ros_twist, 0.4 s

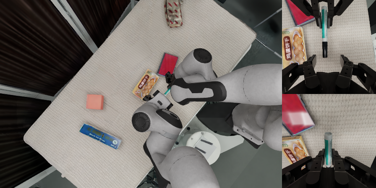R 374 -95 76, 0 32 -95, -100 1 0, 15. L 368 9 96, -3 -35 -94, -100 4 2, 55. Camera 385 109 1190, 7 -7 -99, -74 -68 0

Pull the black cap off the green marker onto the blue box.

right_twist: {linear: {x: 0.001, y: 0.002, z: 0.002}, angular: {x: 0.00, y: 0.00, z: 0.00}}
right_gripper: {position: 0.000}
left_twist: {linear: {x: 0.000, y: -0.001, z: -0.001}, angular: {x: 0.00, y: 0.00, z: -0.01}}
left_gripper: {position: 0.055}
